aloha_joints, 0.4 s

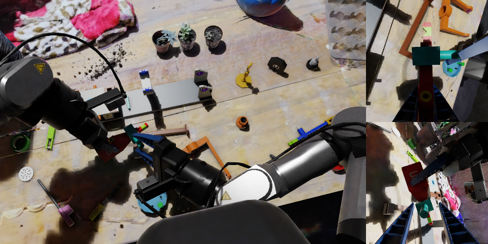R joints -63 -51 95 -136 27 61 -61, 342 61 119, 66 66 -35, 54 -10 84, 45. L joints -96 57 -101 -75 -38 -73 -49, 355 130 91, -34 -41 -85, -79 -36 49, 20. Camera 144 -7 841, 30 -6 -95, -21 -98 0
[-1.668, 0.996, -1.758, -1.300, -0.660, -1.268, -0.853, 0.20, -1.096, -0.884, 1.664, -2.375, 0.480, 1.072, -1.065, 0.45]

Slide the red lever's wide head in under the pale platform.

[-1.665, 1.041, -1.770, -1.380, -0.656, -1.194, -0.928, 0.00, -0.793, -0.987, 1.558, -2.253, 1.001, 0.775, -0.499, 0.46]
